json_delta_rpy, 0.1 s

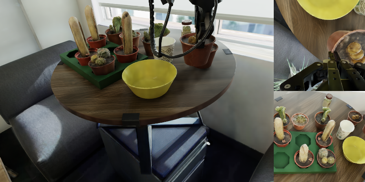R 672 -338 164, 15 11 -98, 77 62 18, 4. Camera 229 -578 379, 52 62 -59, 71 -70 -11

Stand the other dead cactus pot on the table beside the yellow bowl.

{"arm": {"position": {"x": 0.8, "y": -1.5, "z": -11.2}, "rotation": {"roll": 0.2, "pitch": 0.0, "yaw": 0.0}, "grip": 0.00}}
